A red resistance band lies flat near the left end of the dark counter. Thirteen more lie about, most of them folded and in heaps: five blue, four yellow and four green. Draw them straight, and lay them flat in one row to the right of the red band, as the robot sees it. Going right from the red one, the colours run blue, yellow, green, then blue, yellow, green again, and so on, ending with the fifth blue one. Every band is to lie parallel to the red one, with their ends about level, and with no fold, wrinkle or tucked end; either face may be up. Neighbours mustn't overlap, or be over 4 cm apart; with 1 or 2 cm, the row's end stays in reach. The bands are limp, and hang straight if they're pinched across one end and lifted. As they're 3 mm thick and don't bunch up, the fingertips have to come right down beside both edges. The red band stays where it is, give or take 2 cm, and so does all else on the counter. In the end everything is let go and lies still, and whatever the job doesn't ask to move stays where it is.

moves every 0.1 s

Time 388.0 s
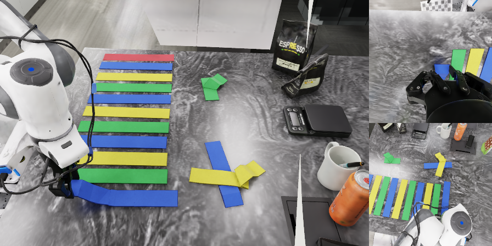C544 R427668359496600500502500600049e341556427

R471535506500500496490
R475530506500500496490
R477524506500500496490
R479517506500500496490
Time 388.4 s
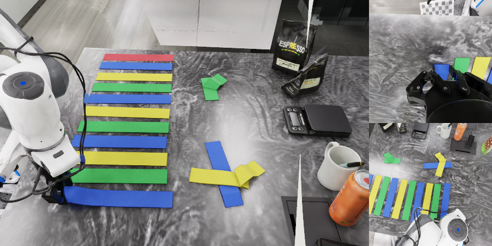C544 R422675359496600500502500600049e340556427

R485511505500500496490
R489508506500500496490
R492506506500500496490
R494506506500500496490
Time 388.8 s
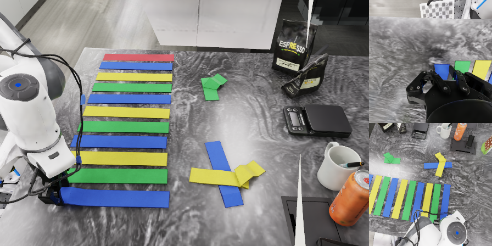C544 R419676360497600500502500600049e339556428

R494506505500501496490
R494506505500501496490
R495505505500500497518
R497503504500500498518
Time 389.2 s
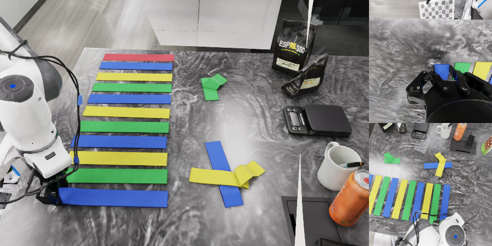C544 R418677360499600500502500600052e337557429

R499500503500500499518
R500499501500500499512
R501498500
R502498499
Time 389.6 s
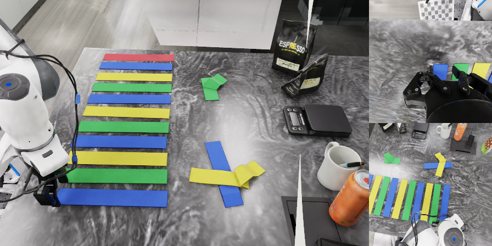C544 R417677361501600500502500600067e335557430

R502486500
R502474500
R501452500
R500433501
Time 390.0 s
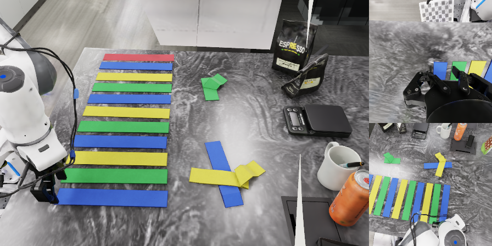C544 R417671360502600499503501600067e332558432

R501444501
R502462503
R502483505501500503500
R502495505502500504500
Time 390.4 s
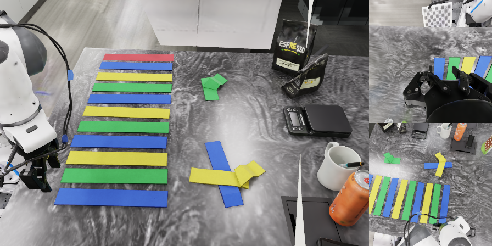C544 R417659360503600498502502600067e326561436

R502498504502500504500
R503498502502500503500
R504499501
R504499500
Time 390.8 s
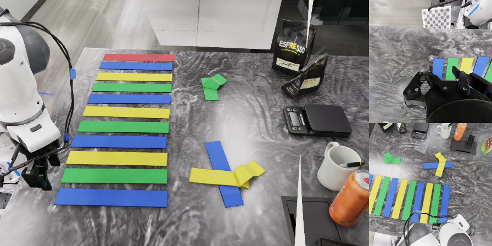C544 R417659361500600499501501600067e327560435

R503500500
hold
hold
hold
